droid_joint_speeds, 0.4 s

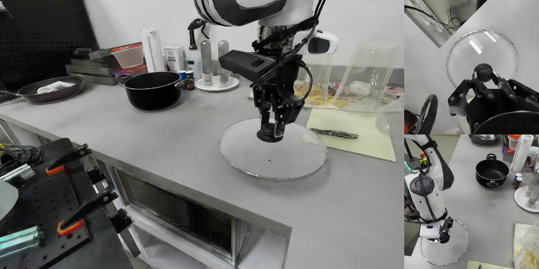R joints -14 29 -9 -116 7 146 -10, 553 -235 103, 0 1 -100, 32 95 1, 46. Camera 192 -449 350, 51 67 -54, 76 -64 -8

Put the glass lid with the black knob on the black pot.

[0.14, -0.29, 0.07, -0.14, -0.11, -0.14, 0.05, 0.94]
